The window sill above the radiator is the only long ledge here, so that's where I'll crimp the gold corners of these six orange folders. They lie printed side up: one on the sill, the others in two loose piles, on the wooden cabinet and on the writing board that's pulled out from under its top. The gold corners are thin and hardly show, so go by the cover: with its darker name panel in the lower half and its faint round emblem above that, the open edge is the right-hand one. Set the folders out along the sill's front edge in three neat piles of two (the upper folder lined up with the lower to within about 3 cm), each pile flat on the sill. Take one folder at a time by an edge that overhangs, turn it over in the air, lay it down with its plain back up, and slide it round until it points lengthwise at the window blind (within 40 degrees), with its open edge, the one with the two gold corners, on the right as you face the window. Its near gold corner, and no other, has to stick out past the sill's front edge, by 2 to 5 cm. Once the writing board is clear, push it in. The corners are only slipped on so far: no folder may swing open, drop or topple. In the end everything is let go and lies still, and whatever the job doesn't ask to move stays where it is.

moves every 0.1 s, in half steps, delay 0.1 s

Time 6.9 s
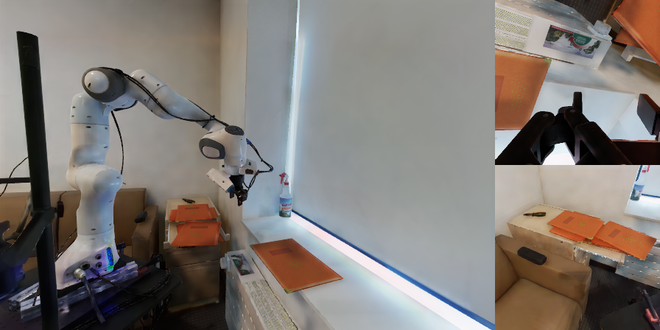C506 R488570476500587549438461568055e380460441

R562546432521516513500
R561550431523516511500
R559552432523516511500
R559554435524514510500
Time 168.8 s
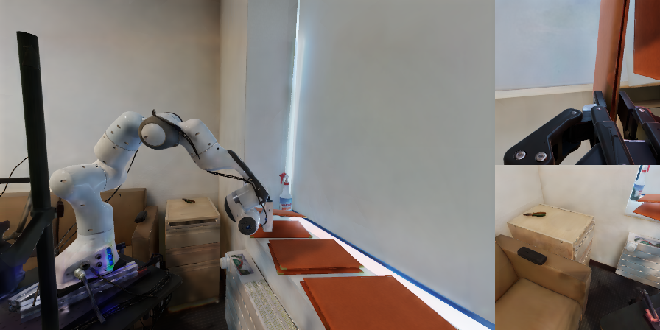C506 R507594518509520598493598481016e425493431

R525560500499514496490
R525552503499510496490
R527542504497508497490
R528532503497506497490
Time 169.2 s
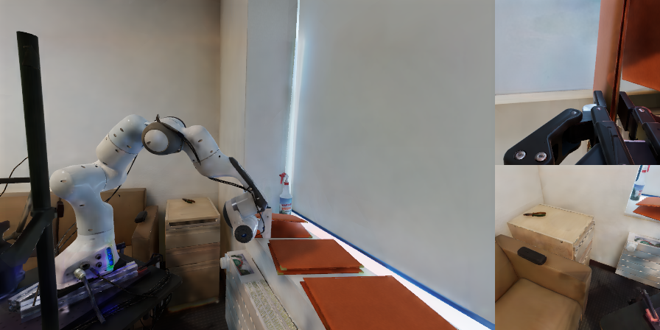C506 R508602518513519597494598482016e428497430

R530524507497506497490
R530520510497506497490
R530520513497504497490
R530520515
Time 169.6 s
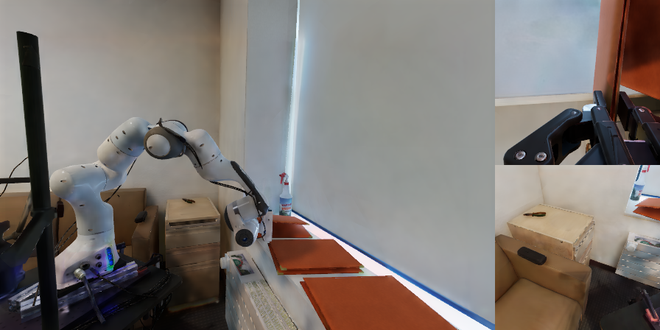C506 R510604518514518597495598482016e430500430

R528520517
R523520517496504499490
R518518516494504500490
R516514513494504500490
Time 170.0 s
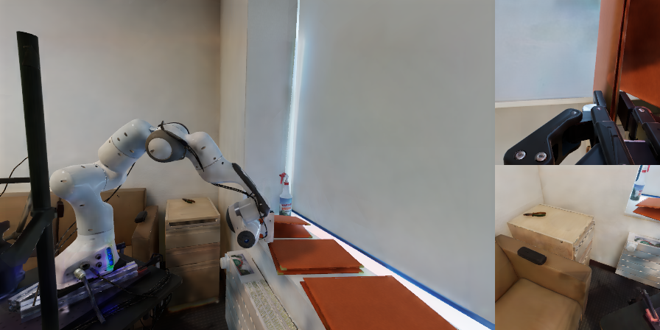C506 R512605519514517597495598483016e431502430

R516512510494504500490
R514510508494504500490
R514510508494504500490
R511508508
